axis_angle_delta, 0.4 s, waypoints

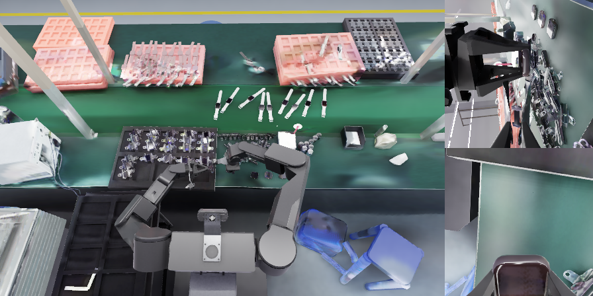R 451 -52 108, -6 14 -99, 99 15 -3, 36. L 437 74 136, 19 -96 -18, -4 17 -98, 8. Camera -86 -47 1352, 47 3 -88, 2 -100 -2

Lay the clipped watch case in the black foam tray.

right position: 0.8 0.0 1.7; rotation: 0.68 -0.51 0.52 2.9; gripper: 2.6
left position: 0.2 -3.5 -0.2; rotation: 0.14 -0.42 -0.90 1.3; gripper: 0.0
